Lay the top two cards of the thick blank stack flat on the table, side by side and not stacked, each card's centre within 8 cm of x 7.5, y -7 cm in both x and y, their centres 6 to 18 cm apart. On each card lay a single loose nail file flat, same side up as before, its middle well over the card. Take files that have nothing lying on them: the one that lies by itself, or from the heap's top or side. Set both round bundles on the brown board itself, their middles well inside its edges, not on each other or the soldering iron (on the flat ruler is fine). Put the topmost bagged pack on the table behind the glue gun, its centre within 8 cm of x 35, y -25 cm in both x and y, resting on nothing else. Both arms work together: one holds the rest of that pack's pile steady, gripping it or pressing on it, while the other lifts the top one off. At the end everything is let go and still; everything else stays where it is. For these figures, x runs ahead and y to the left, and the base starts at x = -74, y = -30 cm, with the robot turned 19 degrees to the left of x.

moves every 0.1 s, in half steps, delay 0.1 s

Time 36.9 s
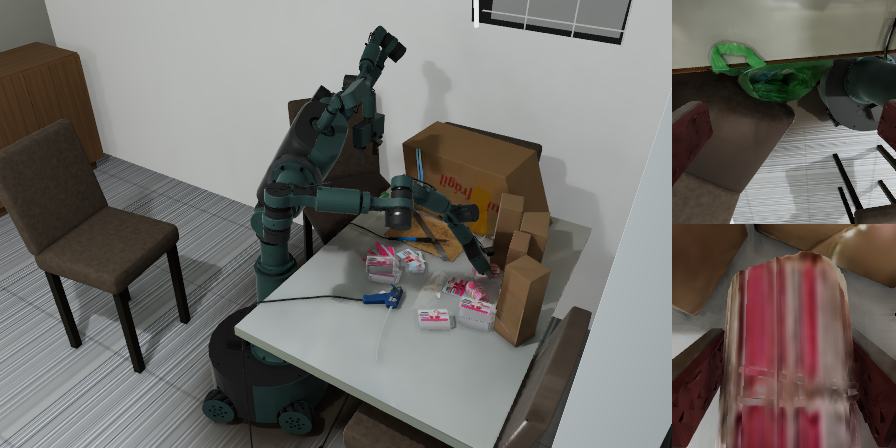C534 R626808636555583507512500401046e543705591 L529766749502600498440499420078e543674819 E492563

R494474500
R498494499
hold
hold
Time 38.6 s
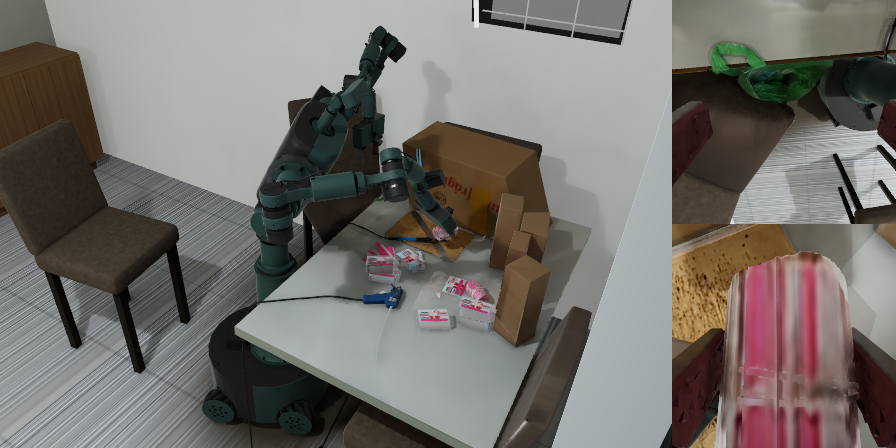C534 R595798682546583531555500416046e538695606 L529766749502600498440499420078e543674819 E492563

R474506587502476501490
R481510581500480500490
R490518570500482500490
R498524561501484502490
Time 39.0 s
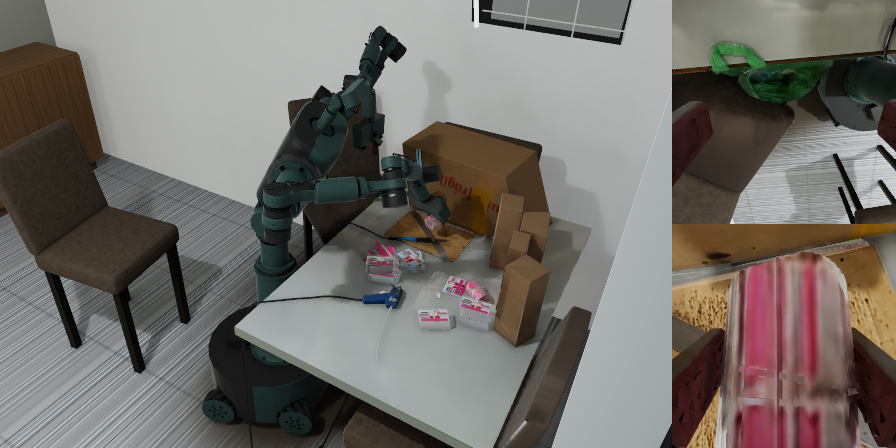C534 R591800700540583539569500428046e539705612 L529766749502600498440499420078e543674819 E492563

R506532546501490502490
R510536533
R507536517
R504534507
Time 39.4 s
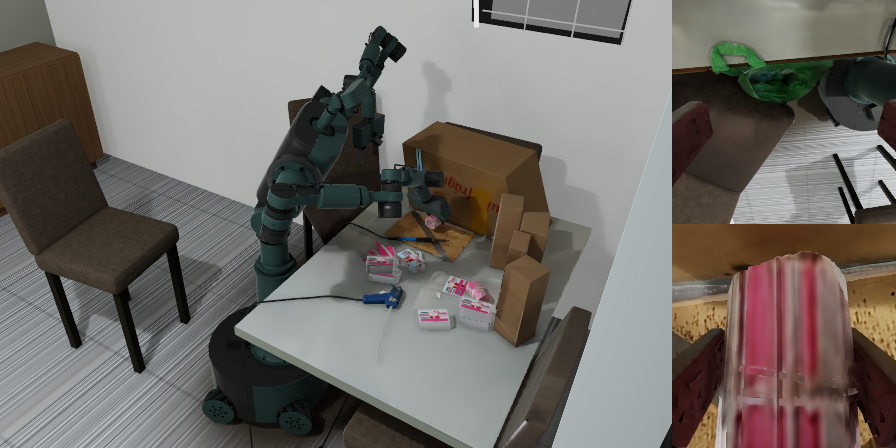C534 R593807707538583540572501430046e539716617 L529766749502600498440499420078e543674819 E492563

R501526502
R500518500
R500508500
hold
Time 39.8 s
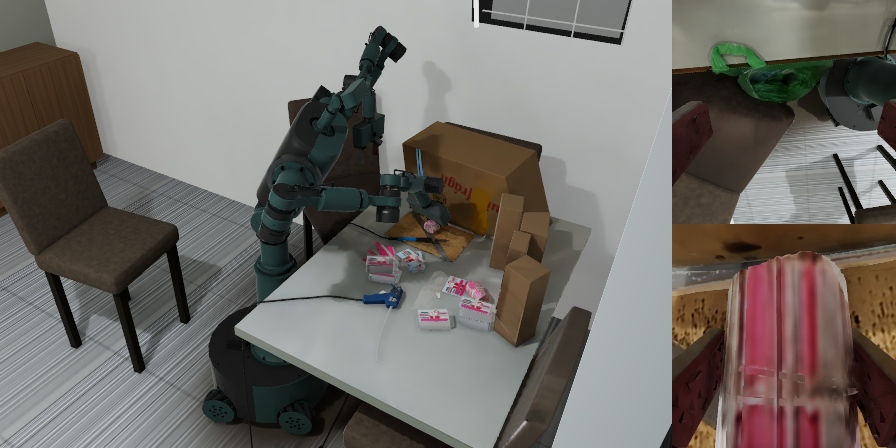C534 R593812707538583541571502430046e539719618 L529766749502600498440499420078e543674819 E492563

hold
hold
R500500500500498500524
R500500500500498500524
R496488495500500500513
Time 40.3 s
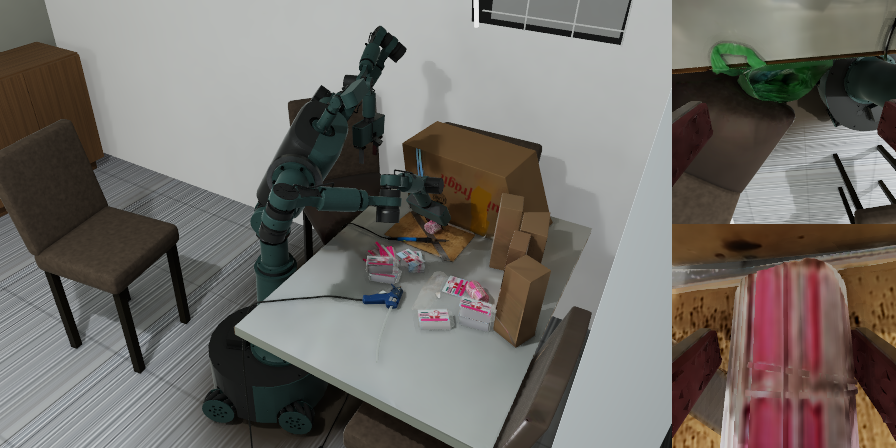C534 R593812707538583541572501431069e539718617 L529766749502600498440499420078e543674819 E492563

R490476488
R485462479
R482450474
R488442453493490498500
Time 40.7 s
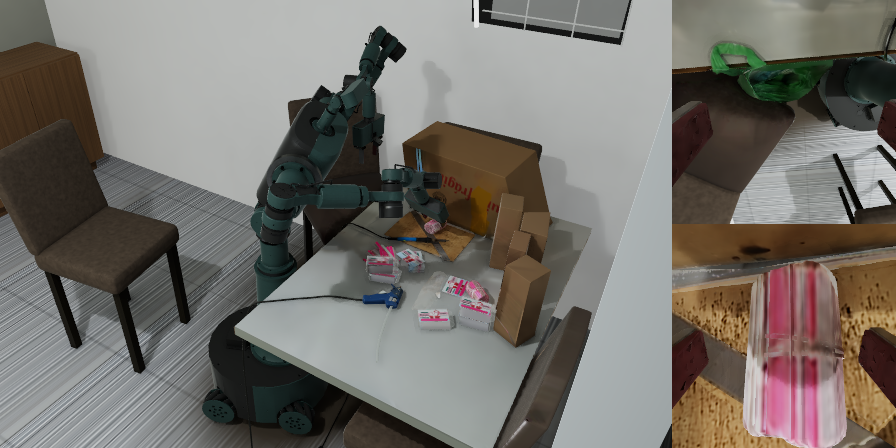C534 R589804704537583541572502431069e540711612 L529766749502600498440499420078e543674819 E492563

R494440433485484498500
R506448410479478500500
R514458395473470500500
R520470387471468500500
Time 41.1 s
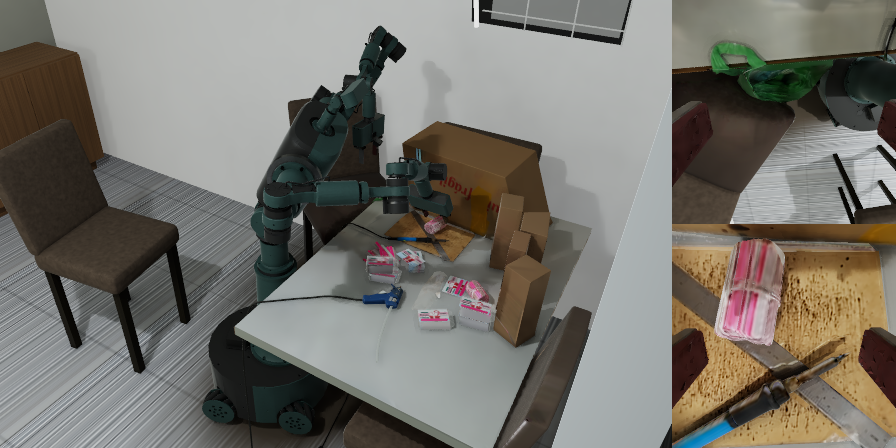C534 R590794685532589533584490446069e541701600 L529766749502600498440499420078e543674819 E492563

R522478385471468500500
R524484384468468499500e495470456
R525488384468466499500e492466465
R528492385468468499500
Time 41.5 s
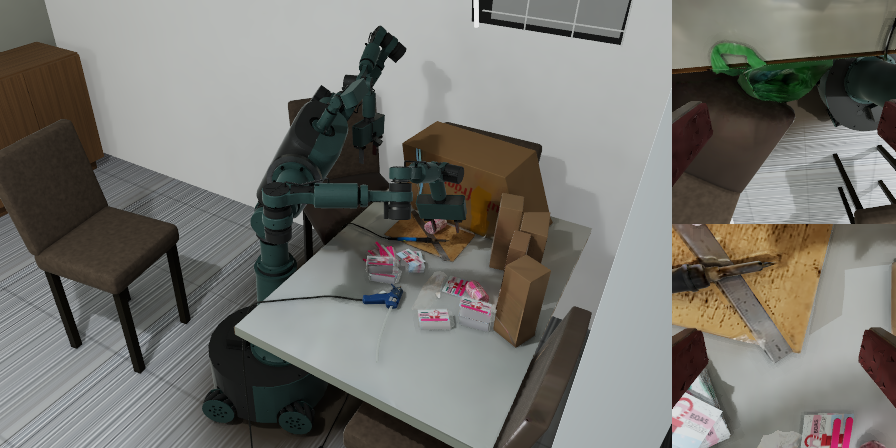C534 R594790664526594521594481470069e542697589 L529766749502600498440499420078e543674819 E492563

R527496389470468499500
R524500401473470500500
R525504405473472500500e495488485
R525506415475474499500e495488491
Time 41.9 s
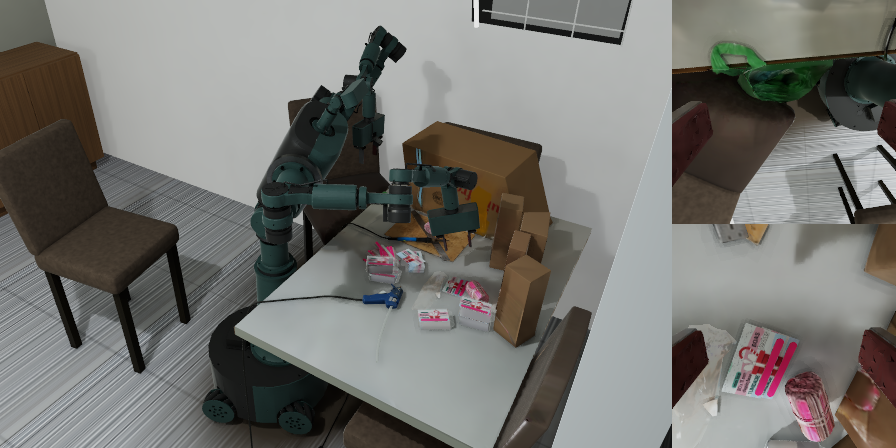C534 R600790638524597503597476503069e541695582 L529766749502600498440499420078e543674819 E492563

R521506423479476500500
R518510430481480499500
R519512438483482499500
R517514447485482500500
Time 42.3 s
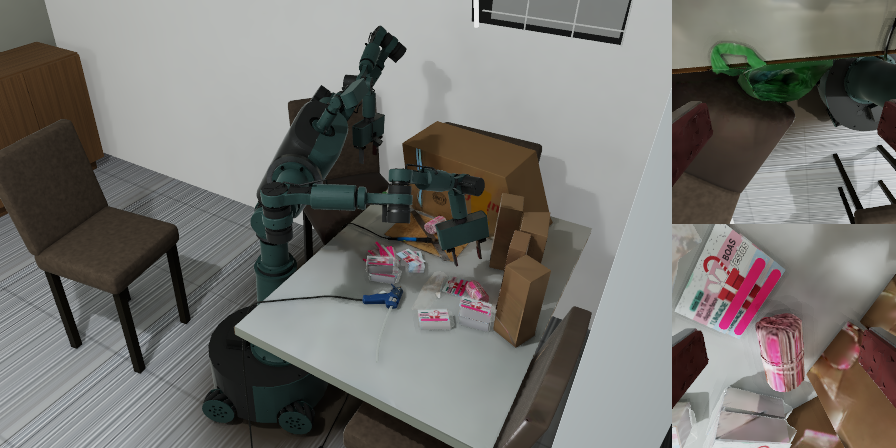C534 R606791623526596492595476522069e541694579 L529766749502600498440499420078e543674819 E492563

R515516454488486502500
R513518467490490501500
R511520476494494500500
R505514488
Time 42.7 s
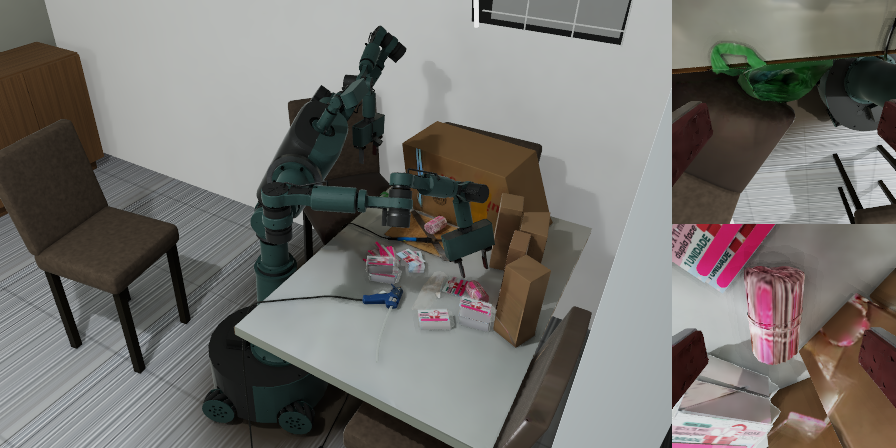C534 R609795615527595487593479531069e541696578 L529766749502600498440499420078e543674819 E492563

R499504498
hold
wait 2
R502522499
R504544499498502501500
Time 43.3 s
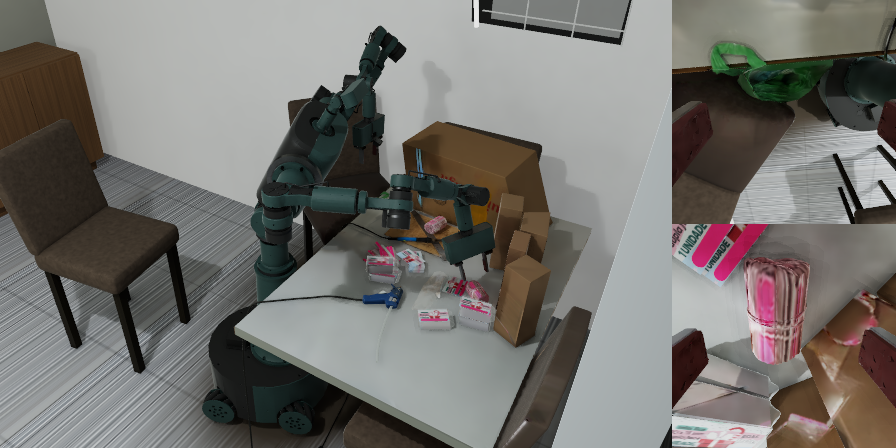C534 R609797614527595487593479531069e542699578 L529766749502600498440499420078e543674819 E492563

R505552496
R508554498501502502500
R509548495
R509540495
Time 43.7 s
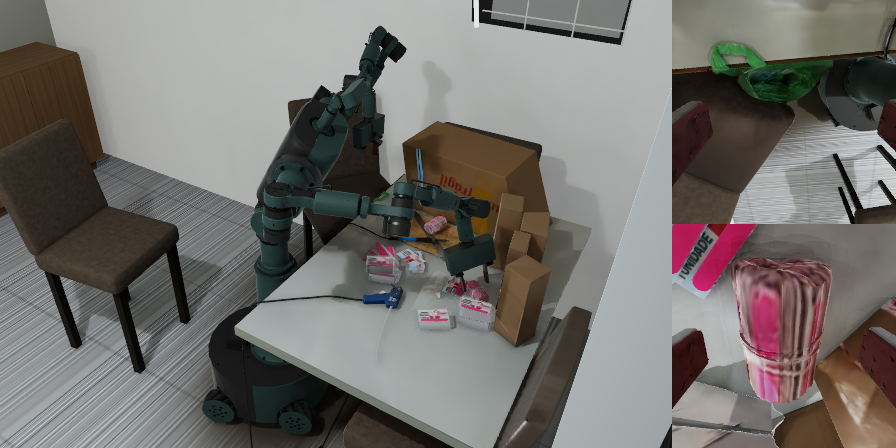C534 R611809613525596486593480529069e544705580 L529766749502600498440499420078e543674819 E492563

R507530496
R505522496
R501512498
hold
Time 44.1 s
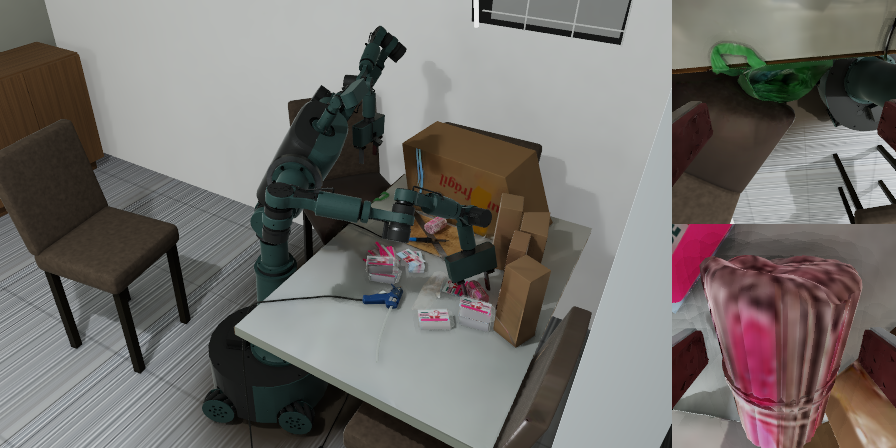C534 R612813612525596486593480529069e544709580 L529766749502600498440499420078e543674819 E492563

hold
hold
R501498502500500500465
R500500500500500500465
